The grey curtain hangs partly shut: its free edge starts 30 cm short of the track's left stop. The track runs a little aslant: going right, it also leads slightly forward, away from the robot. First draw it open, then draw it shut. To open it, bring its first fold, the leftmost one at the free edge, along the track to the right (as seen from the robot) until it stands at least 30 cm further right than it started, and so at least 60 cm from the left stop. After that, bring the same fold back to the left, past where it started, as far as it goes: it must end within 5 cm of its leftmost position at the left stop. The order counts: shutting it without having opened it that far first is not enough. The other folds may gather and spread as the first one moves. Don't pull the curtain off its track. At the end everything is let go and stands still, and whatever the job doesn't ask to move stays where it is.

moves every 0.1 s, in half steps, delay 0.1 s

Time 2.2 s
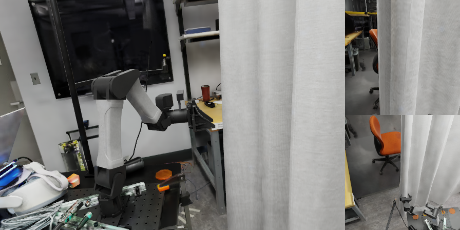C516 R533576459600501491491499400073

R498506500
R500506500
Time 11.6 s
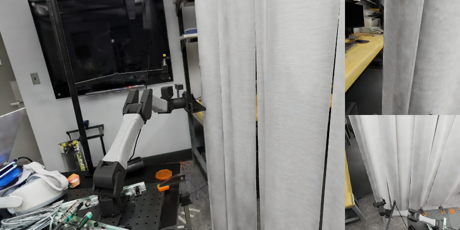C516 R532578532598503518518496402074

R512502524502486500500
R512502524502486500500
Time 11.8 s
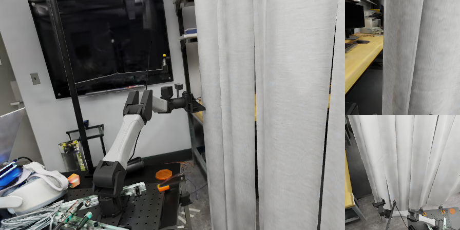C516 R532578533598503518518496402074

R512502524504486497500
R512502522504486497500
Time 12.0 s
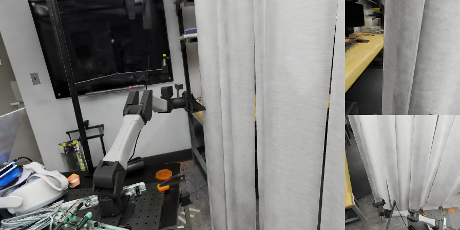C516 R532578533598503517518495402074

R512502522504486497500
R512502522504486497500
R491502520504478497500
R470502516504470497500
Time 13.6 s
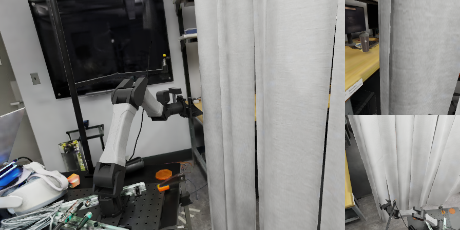C516 R525580521591503541541498409074

R481488507502492498500
R485490507500494498500
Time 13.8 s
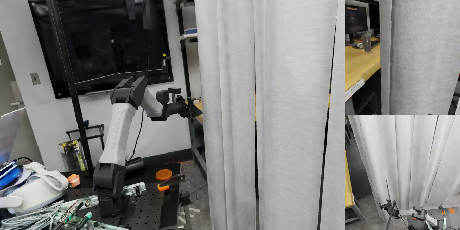C516 R524579521590503543543498410074

R491498504
R494502501
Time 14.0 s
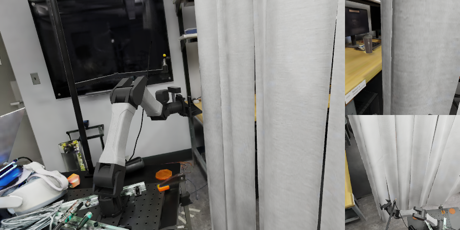C516 R524578521590502544544499410074

R496504501
R496502501
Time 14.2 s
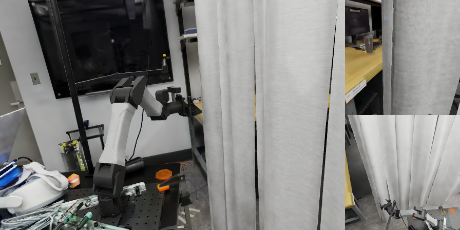C516 R524578521590502544544498410074

R496502501
hold
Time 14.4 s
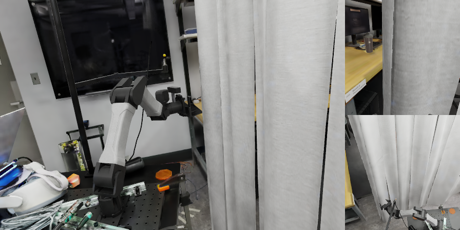C516 R523578521590502544544498410074

hold
hold
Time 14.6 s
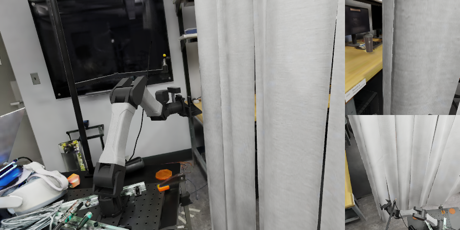C516 R523579521590502544544497410074

hold
hold
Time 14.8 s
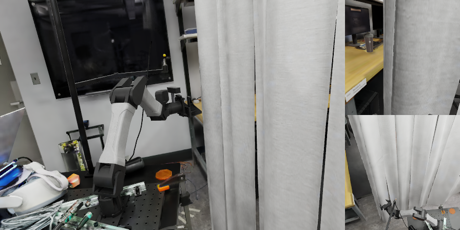C516 R523579521590502544545497410074

hold
hold
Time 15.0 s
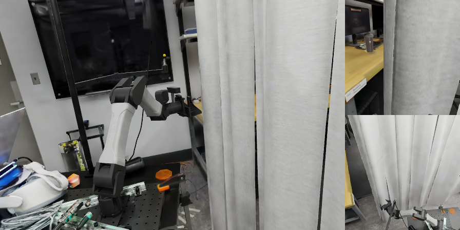C516 R523579522590502544545497411074

hold
hold
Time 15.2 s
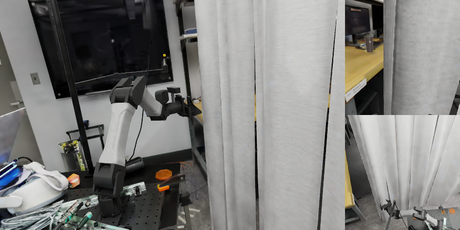C516 R523579522590502544545497411074

hold
hold
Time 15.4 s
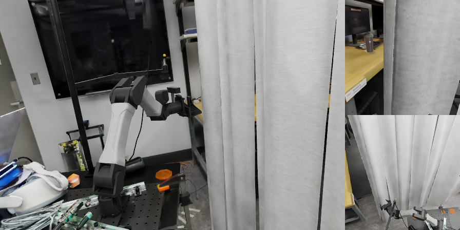C516 R523579521590502544545497411074

hold
hold
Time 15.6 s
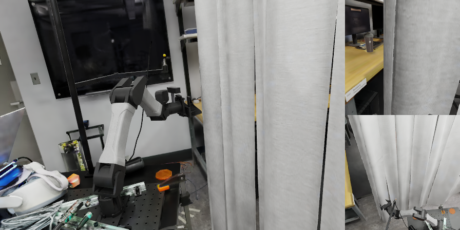C516 R523579521590502544545497411074

hold
hold
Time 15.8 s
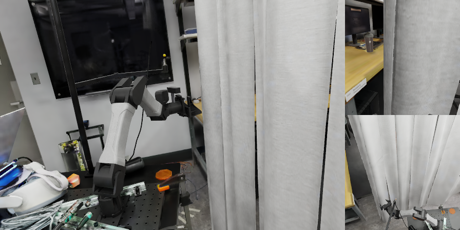C516 R523579521590502544545497411074

done
